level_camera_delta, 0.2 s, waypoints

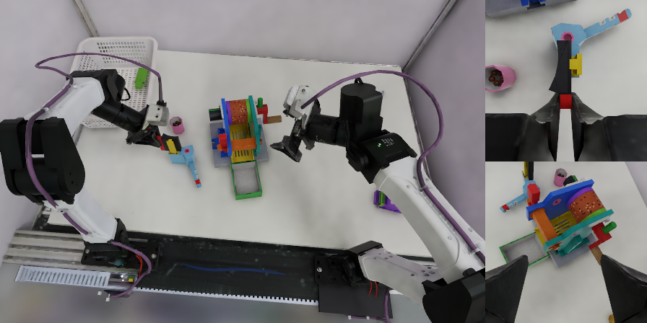R 98 577 388, -82 37 44, 36 -25 90, 85. L -226 723 437, 70 72 -4, -6 0 -100, 10. Camera 829, 1 89 46, 100 -1 0

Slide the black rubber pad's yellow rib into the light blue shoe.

R500500500500500500501 L500501501500500500490
